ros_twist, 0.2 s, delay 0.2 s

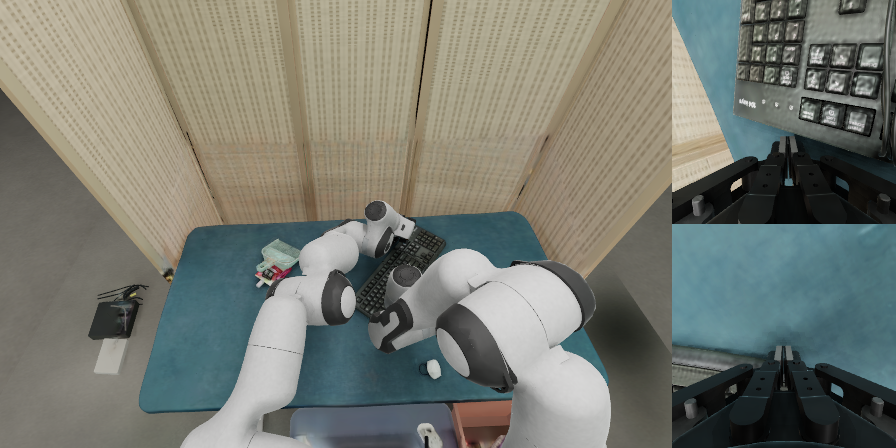R 428 -67 30, 11 -1 -99, -85 51 -10, 1. L 799 -119 29, 42 -35 -84, -74 39 -54, 1. Camera -76 73 1077, 66 4 -75, 3 -100 -3

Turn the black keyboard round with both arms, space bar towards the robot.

right_twist: {linear: {x: 0.001, y: 0.008, z: 0.002}, angular: {x: -0.02, y: -0.02, z: -0.03}}
right_gripper: {position: 0.000}
left_twist: {linear: {x: -0.006, y: -0.008, z: -0.002}, angular: {x: -0.01, y: -0.01, z: -0.01}}
left_gripper: {position: 0.000}
